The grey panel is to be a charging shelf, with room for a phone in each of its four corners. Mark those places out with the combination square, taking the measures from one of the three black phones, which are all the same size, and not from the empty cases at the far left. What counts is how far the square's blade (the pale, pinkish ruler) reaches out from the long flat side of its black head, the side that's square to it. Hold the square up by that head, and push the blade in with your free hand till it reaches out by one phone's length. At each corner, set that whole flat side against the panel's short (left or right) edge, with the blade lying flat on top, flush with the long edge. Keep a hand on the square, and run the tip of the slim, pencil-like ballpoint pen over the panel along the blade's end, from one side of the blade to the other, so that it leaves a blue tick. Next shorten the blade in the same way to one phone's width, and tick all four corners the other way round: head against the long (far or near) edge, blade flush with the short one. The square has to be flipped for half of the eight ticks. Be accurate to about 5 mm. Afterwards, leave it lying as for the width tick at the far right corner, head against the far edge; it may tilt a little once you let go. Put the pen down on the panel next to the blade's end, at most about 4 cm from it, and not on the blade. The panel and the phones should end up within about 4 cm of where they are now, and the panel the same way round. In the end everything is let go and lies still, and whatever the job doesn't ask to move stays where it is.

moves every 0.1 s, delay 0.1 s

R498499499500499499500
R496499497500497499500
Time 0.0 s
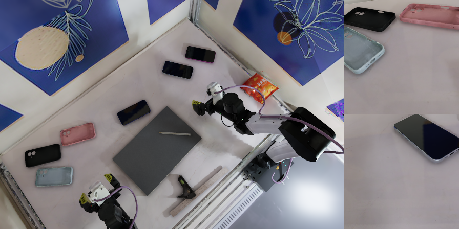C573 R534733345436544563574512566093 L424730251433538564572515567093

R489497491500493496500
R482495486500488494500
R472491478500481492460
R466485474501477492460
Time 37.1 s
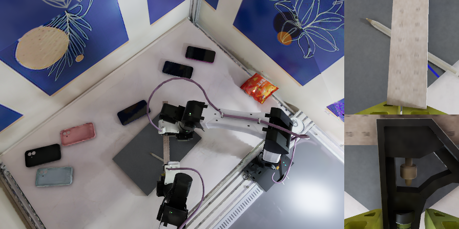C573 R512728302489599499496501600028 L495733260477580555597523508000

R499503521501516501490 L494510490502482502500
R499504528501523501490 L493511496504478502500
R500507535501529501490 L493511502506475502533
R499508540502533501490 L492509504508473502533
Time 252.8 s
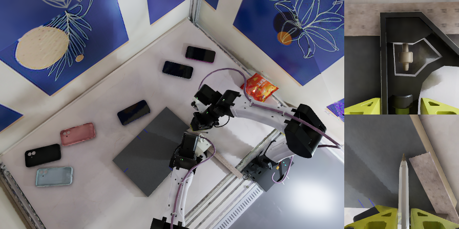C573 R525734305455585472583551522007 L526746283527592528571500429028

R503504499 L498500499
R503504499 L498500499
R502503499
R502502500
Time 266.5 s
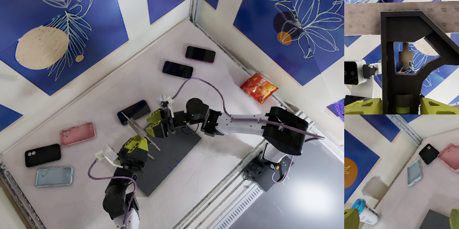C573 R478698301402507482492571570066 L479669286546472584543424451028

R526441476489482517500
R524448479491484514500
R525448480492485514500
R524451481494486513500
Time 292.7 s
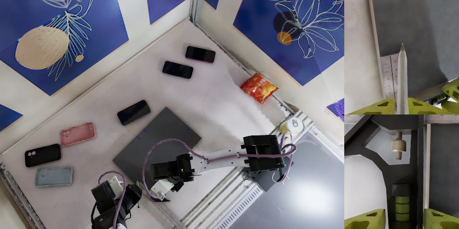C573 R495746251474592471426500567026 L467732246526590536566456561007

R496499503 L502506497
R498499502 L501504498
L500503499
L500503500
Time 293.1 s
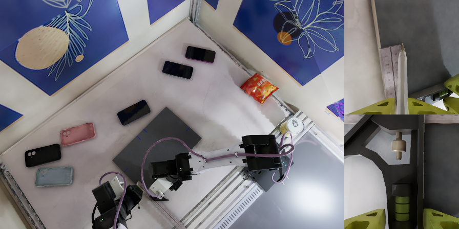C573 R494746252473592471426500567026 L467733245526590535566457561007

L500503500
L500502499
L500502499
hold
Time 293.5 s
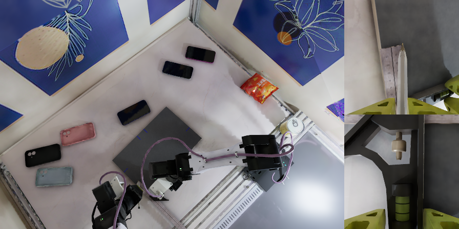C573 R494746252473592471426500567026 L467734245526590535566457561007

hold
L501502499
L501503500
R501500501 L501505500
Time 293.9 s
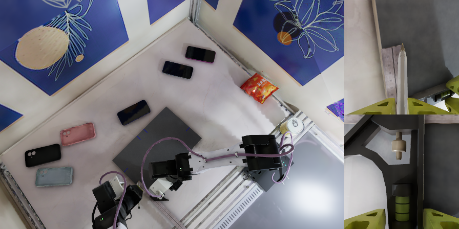C573 R494746252474592471426500567026 L468734245527590534566457561007

L500507501
L500506501
R501500502 L500505501
R501501502 L501503499
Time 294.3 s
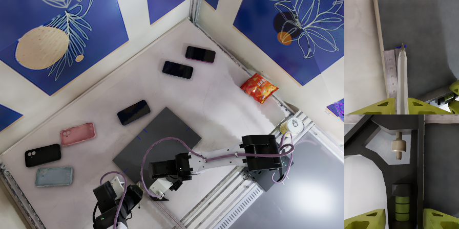C573 R494746252474592471426500567026 L467736245526590535566457561007

R501501502 L501503499
L502503499
R501501501 L502503499
L502503499
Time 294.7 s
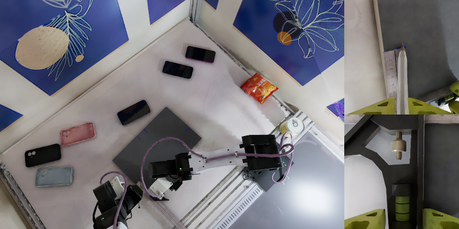C573 R494746252474592471426500567026 L467736245526590535566457561007

L502503499
L501503499
L501502499
L501502499
L501502499
L501502499
L501502499
L501502499
L501502498
L501502499
L500502498
L500502497
L499502495
L498502493
L496502491
L494502489
L493501488
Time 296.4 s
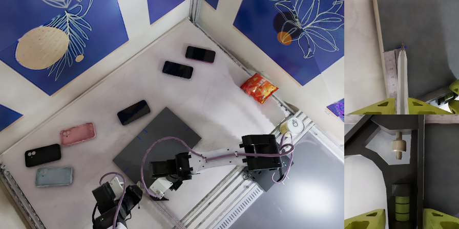C573 R494746252473592471426500567026 L467736245528589536566455560007

L491501487
L491500487497499502494
L492500488497499502494
L495500489497499501494
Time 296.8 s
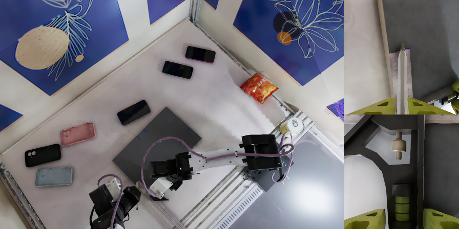C573 R494746252473592471426500567026 L466736244528588538567454558007

L495500489496498501494
L496500489496497501494
L496500489496497501494
L496500489496497501494
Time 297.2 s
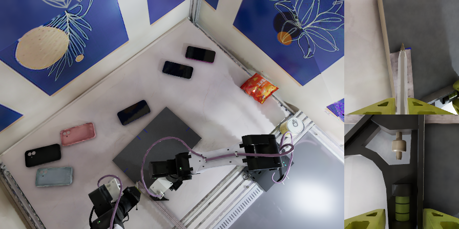C573 R494746252473592471426500567026 L465736244528588538567454558007

L496500490496498501494
L497500490496498501494
L500500493497499501494
L501497495497500501494
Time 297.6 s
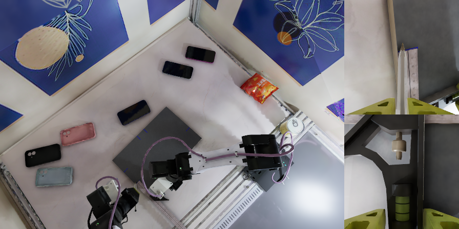C573 R494746252473592471426500567026 L464736243527589537566455560007

L502494497
L500486500
L499478502
R501499501 L497470507
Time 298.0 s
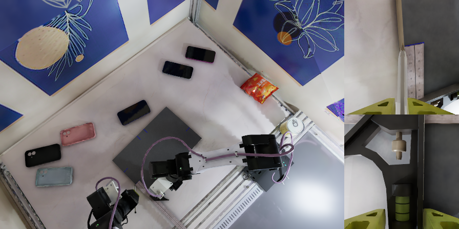C573 R494746252473592471426500567026 L464736240525591533566459563007

R501497501 L494462517505501499494
R501490500 L495466520508501499494
R502484499 L498473518508502498494
R501483499 L501481516507502498494
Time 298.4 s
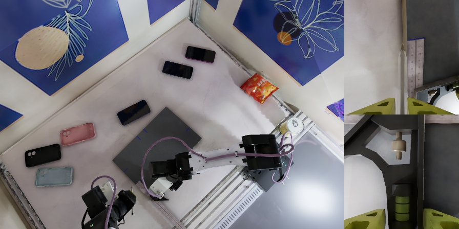C573 R494746252473592471426500567026 L462730239524593529566462565007

R500479499 L501483517508502498494
R499476497 L499484519509502499494
R498474495 L499484519509502499494
R496472494497500502490 L499484520510502499494
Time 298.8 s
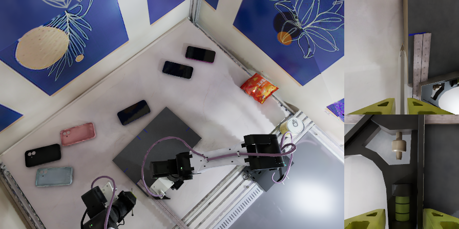C573 R496745253475593473426500568026 L462729238525593528565463566007

R493470493496500503490 L498484520510502500494
R491470493496500504490 L499487519509502499494
R490469492495500505490 L501491515508502499494
R489467491495500506490 L502495511506502499494
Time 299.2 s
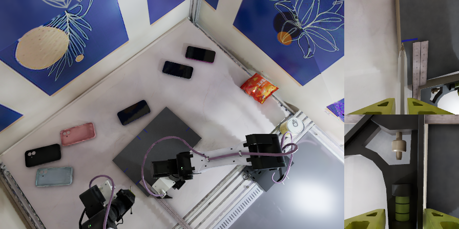C573 R498744254478594475427501568026 L462726241525592531566461564007

R488468490495500506490 L502497507504502499494
R486469490495500507490 L501499505
R484470490495500507490 L500499504
R484471490494500507490 L499500502
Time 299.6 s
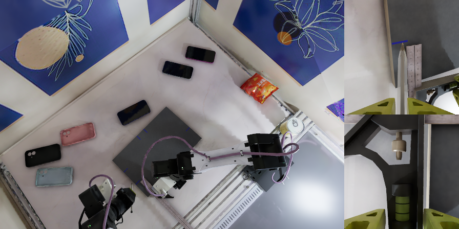C573 R499743255480595475427502568026 L462725242527590534566457562007

R484471490494500508490
R484472489494499508490
R486474490494499507490
R489481490495499505490
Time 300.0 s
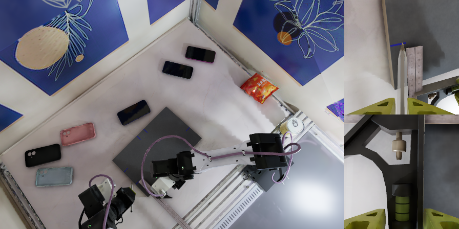C573 R497739254476594475427500568026 L462725243526590535566457561007

R496491492496499502490
R501500494497499499490
R503504496
R502504497
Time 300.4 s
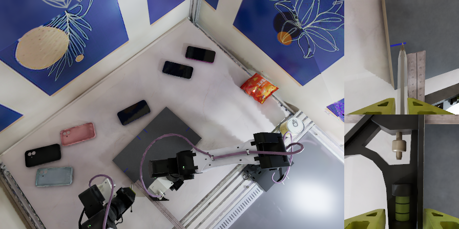C573 R495735253473592471427499568026 L462725243526590535566457561007

R501504499
R501504500
R501504500
R501504501
R501504501
R501504501
R501504501
R501504501
R501504501
R501504501
R502503504500499499490 L500498502500498499494
R502502507500498500490 L500496505
R506501519500492500490 L501490515501493496494
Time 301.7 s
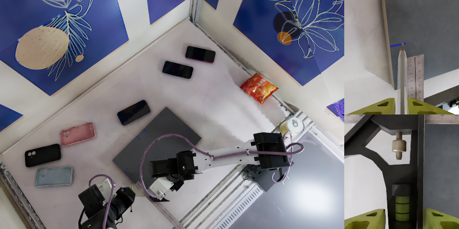C573 R495735252473592470426500567026 L462725243526590535566457561007

R509499529500486500490 L502484524502488493494
R513498542501482500490 L506482530502484491494
R515497546501479500490 L509481532503482489494
R514495537500478500490 L509484528502483489494
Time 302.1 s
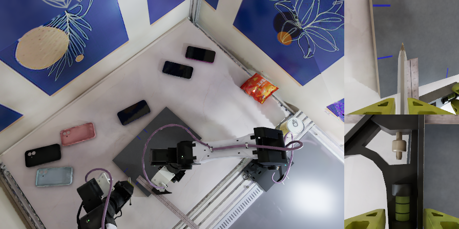C573 R497735261476592468421500561026 L461720250525589539560454565007

R513493534499476500490 L508486526502483489494
R514495533498475500490 L508488525502484490494
R517500534498476498490 L509489523503485490494
R522504537498476496490 L508491521503487492494
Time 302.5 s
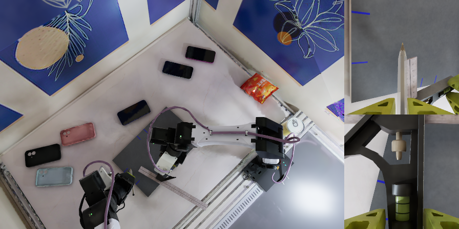C573 R498732275478591466411496546026 L463717257526586543547449572007

R524504537498476495490 L507492519503488493494
R523503532497477495490 L506493518503490494494
R525503532496477495490 L504494515503492495494
R527503531496477494490 L503495512502493496494
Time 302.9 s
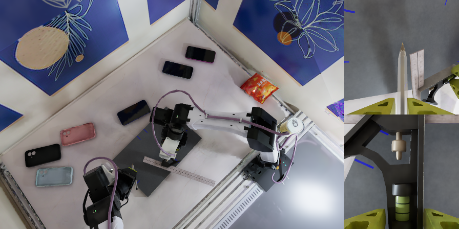C573 R500732289484592465404494529026 L465715261526584547538447575007

R526504520495481493490 L502495510502495496494
R527505516495484492490 L502496508502497497494
R527507513495485491490 L502497507502498498494
R525506507495488491490 L502497506502498498494
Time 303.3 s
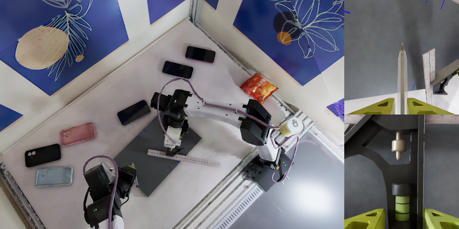C573 R501733299488592463401493514026 L465715262526584548535446577007

R524512504495491491490 L502497505502498498494
R524516502495493490490 L502497504
R523516499495495490490 L502498503
R522519498495497490490 L501499502
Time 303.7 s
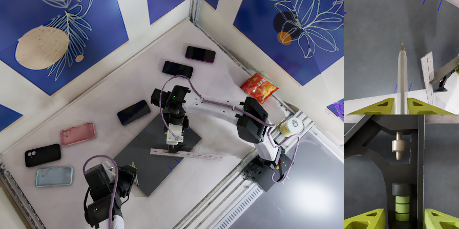C573 R502734302490592462401492506026 L465714263526583549532445577007

R521518497496498490490
R521519496496498490490
R519521497496498491490
R518520497496498491490
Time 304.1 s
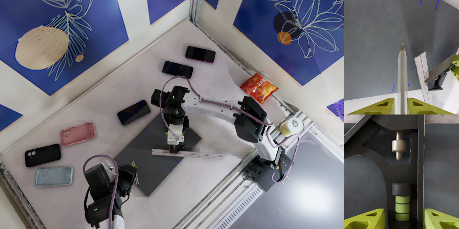C573 R503736302492592461400493505026 L466714264526583550532444576007

R518520497496499491490
R518519497496499491490
R518518497496499491490
R518516497496499491490
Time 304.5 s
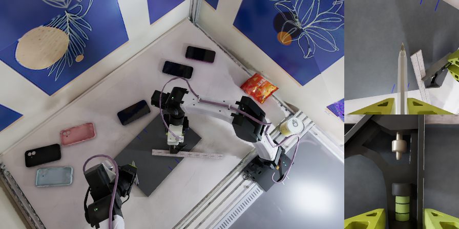C573 R503739302492592461400494504026 L466714264526583550532444576007

R519514497496499492490
R519513497496499492490
R519512497496499491490
R516509497497499492490
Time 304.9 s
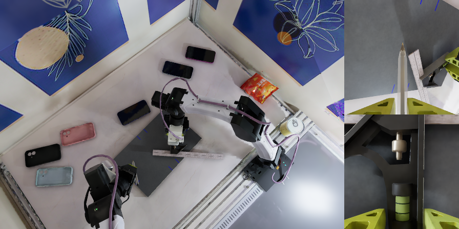C573 R504741302493592461400495504026 L466714264526583550532444576007

R514505496497499493490
R512501496498500495490
R510499497499500496490
R507499498499500497490
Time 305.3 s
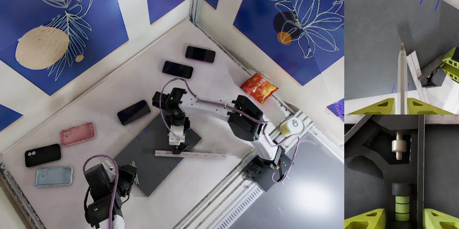C573 R506743301498591459400499504026 L466714264526583550532444576007

R503498499
R501498500
R500498501
R499498501
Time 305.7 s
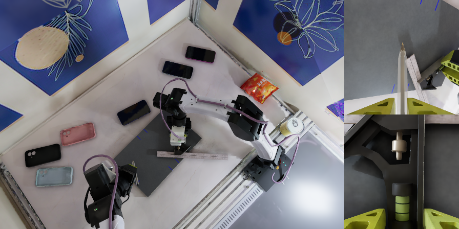C573 R508743301500591458400501504026 L466714264526583550532444576007

R499498501
R499498501
R499498501
R499499501
R499499501
R499498501
R499498501
R499499501
R499500501
R499501501501500501525
R499502501501500501525
R499502501501500501522
R498503501
